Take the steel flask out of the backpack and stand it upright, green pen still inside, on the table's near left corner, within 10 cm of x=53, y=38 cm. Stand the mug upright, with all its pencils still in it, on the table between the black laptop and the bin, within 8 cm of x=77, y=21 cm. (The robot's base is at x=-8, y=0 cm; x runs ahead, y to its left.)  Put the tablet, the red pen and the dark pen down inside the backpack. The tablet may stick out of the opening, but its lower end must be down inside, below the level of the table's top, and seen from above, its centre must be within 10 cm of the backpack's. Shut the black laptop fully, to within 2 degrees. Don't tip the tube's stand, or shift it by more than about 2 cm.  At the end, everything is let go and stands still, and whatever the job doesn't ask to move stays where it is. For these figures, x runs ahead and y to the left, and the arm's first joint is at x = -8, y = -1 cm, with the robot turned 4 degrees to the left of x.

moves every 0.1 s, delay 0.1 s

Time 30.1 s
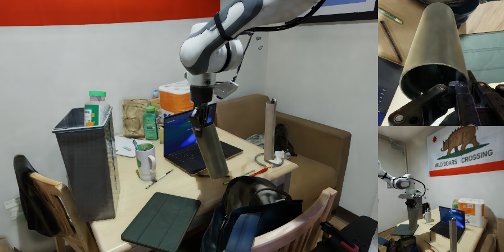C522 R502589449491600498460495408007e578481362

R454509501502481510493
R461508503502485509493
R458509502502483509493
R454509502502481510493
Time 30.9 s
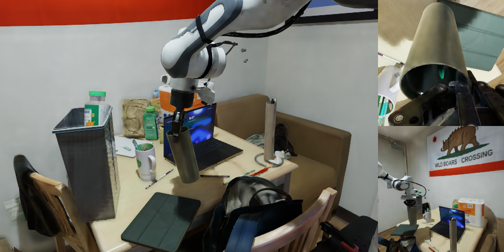C522 R482591444479598495494493400007e571484365

R458509505502484510493
R455510504502482511493
R462509505501486509493
R458509505502484510493
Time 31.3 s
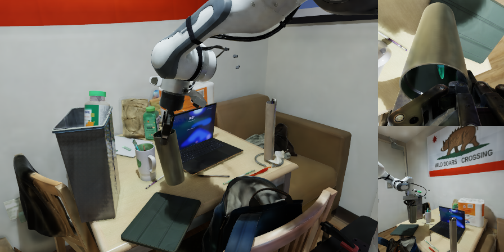C522 R472591442474596491512494401007e567486367

R454510504502482511493
R461508505501486510493
R458512505501486509493
R455515504501486509493
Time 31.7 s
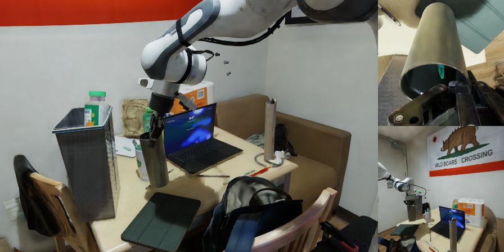C522 R462592440469594488527497404007e563489370

R456516504501487509493
R456525504500491507493
R458533505499495506493
R460537506499498505493
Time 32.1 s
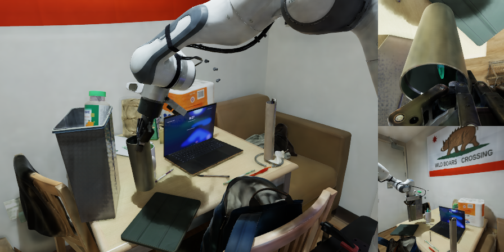C522 R452596438467593485538499407007e557494373

R467532508500499505493
R475532510500500504493
R483529510500501504493
R488528510500501504493
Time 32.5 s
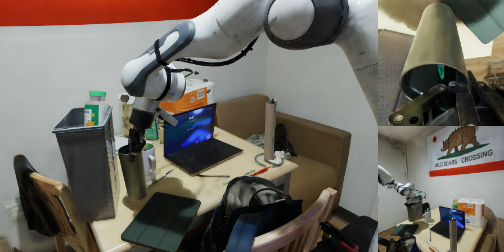C522 R446604438467593484539498408007e552499375

R490526509500501505493
R490523508500501505493
R491520507500501505493
R492518507500501505493
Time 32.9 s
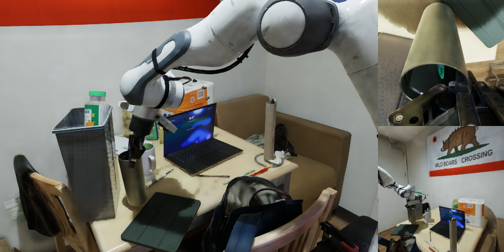C522 R445610438467593484539498408007e550502377

R492516507500501504493
R493516507500501504493
R493516507500501504493
R493514508500501505493
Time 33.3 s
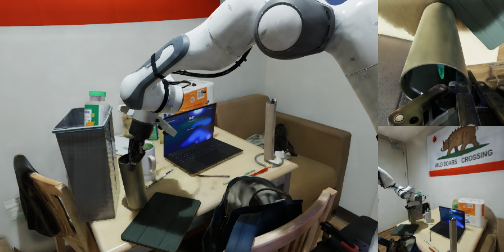C522 R445613438467593485539498408007e549503377

R493512507500501505493
R493512507500501505493
R493512507500501504493
R493512507500501504493
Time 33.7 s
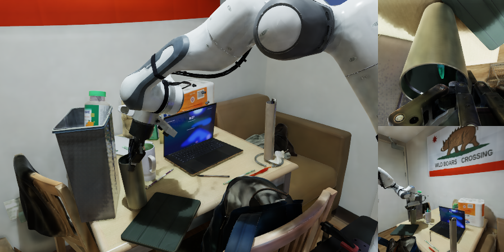C522 R445613438467593484539498408007e549503378

R493512507500501504493
R494512506500501504493
R495512503
R496513500
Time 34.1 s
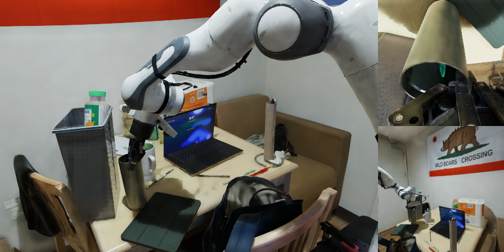C522 R444612440463592485538500407008e550503378

R498512499
R499512499
R499512499
R500512500
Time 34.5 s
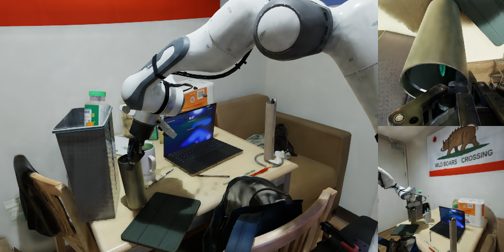C522 R443613440462591485538500407008e550504379

R500512500
R501512500
R501512500
R501512500
R501512500
R501512500
R501505500
R501498500
R499497501502499503493
R497496502504499507493
R498499502504499507493
R503501500502500504493
R507499498
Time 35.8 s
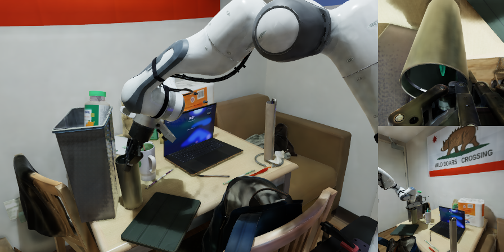C522 R440615441457589487538505408008e549505380

R507497498
R507498497
R507500497
R508500497
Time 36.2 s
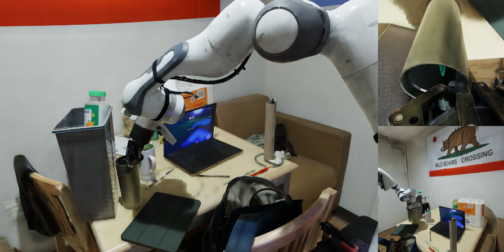C522 R440615441456589488538506408008e549505380

R508500496
R508500496
R508500496
R508500496
R508500496
R508500496
R508500496
R508500497
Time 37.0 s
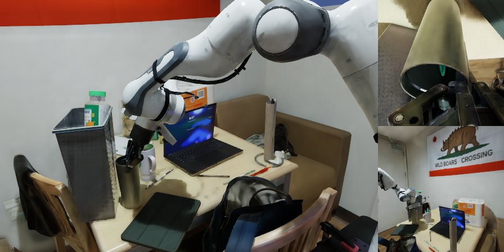C522 R440615441455589488538506408008e550505380

R507500497
R506500498
R505500499
R503500500
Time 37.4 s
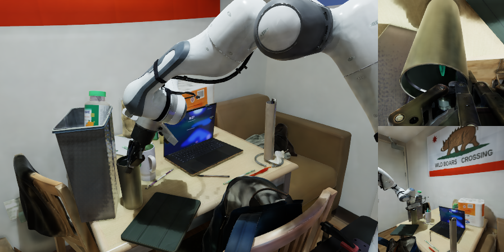C522 R442615440456589488538506408008e550504380

hold
hold
hold
hold
R500500501500500499521
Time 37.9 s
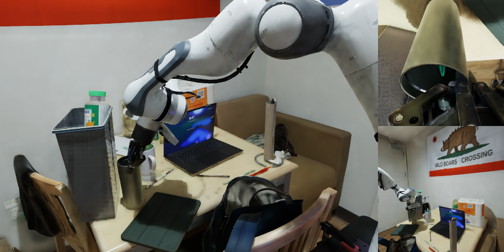C522 R442615440456589488538506408008e550504380

R500500501500500499521
R500500501500500499520
R498499500500500499510
R495497499
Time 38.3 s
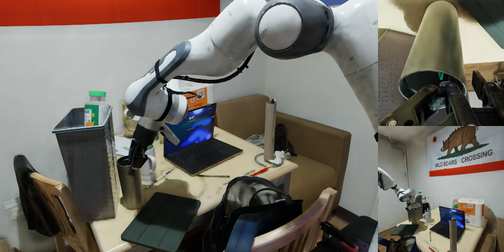C522 R444616441457590487538505408028e550504380

R494496499
R494496500
R495496501
R497497502
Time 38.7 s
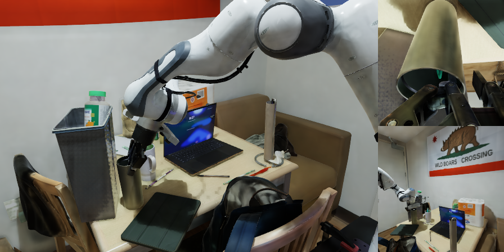C522 R443616440457590487538505408028e550504379

R498499502
hold
hold
R510481503
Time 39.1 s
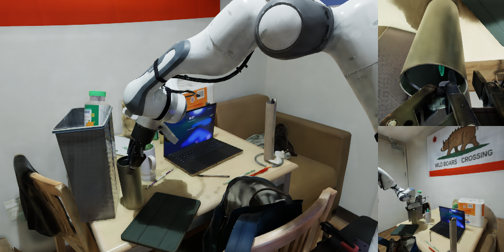C522 R442615440457590488538505408028e551503379

R520461506
R534448514500501497500
R546442518500503495500
R551462522500506491500
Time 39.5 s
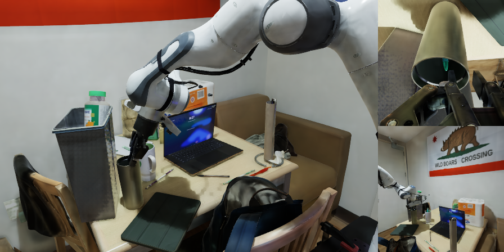C522 R446607444459590488538505407028e553500378

R551486523501508488500
R547506523501508486500
R541518523501508485500
R537520524500508485500
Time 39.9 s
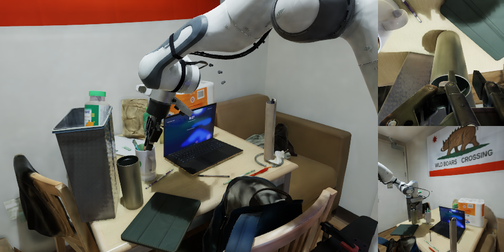C522 R461600453469595492531502405028e558496377

R533520526501509485500
R530519529501509486500
R528520531501509486500
R527520532501508486500
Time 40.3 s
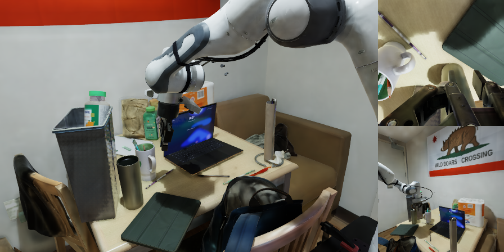C522 R475605462486599495521498402028e556498379

R527520533501508485500
R526520534502508485500
R526520534502508485500
R525521534502508485500
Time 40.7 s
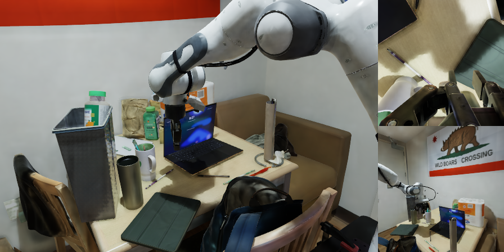C522 R486610472502600497511497401028e553504383

R526521534501508485500
R525521534501508485500
R524525534501508486500
R523529533502508486500
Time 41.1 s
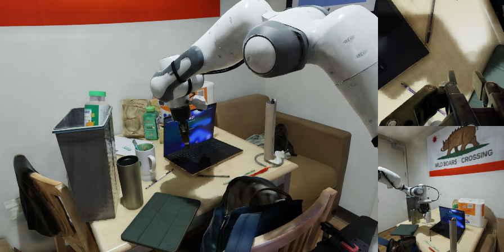C522 R497614480518598497502497400028e549512387

R521532532501507487500
R514528525501505491500
R508528521500503493500
R504527516500503495500
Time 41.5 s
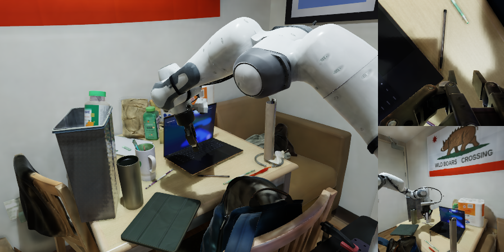C522 R504621488530595497494499400028e546522392

R503525513500502496500
R502523511500502497500
R501521509
R501518508499501498500
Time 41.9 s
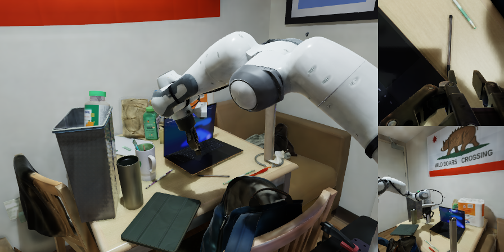C522 R506626490535594497492500400028e545529395

R500517507
R500516506499501499500
R500516506
R501516506499501499500
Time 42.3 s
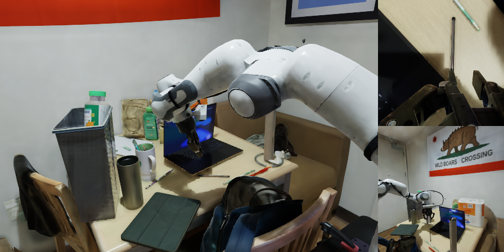C522 R507628492537593497491500400028e544533396

R500514504
R498511503
R497509502
R497508502
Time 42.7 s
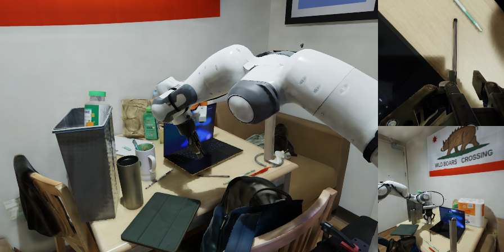C522 R508630493539592497490501401028e544536398

R497507501
R498508501
R498508500
R498506499
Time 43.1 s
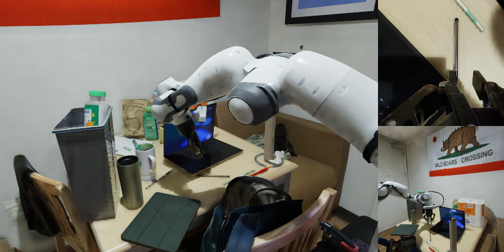C522 R508631493539592497489501401028e544537398

R497504499
R496501499
R497500499
R498499499
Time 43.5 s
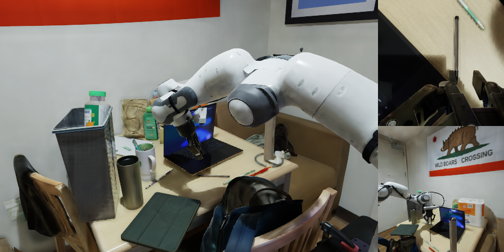C522 R507632493538592496489500401028e545538399

hold
hold
hold
hold
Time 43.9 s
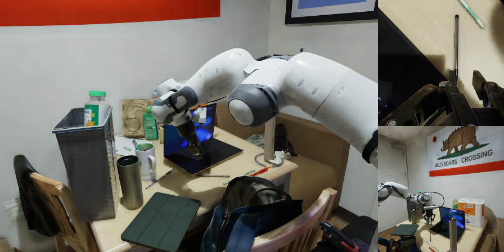C522 R507632493538592496490500401028e545538399

R505514498
R510528498
R512536498500501500500
R512541499
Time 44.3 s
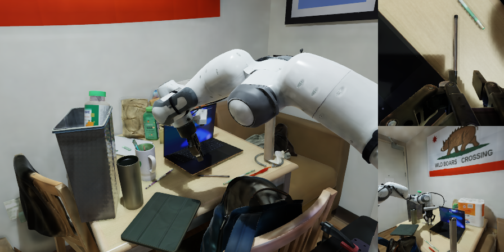C522 R509636492538592495490499401028e545539399

R510539500
R507534500
R505527500
R503522500
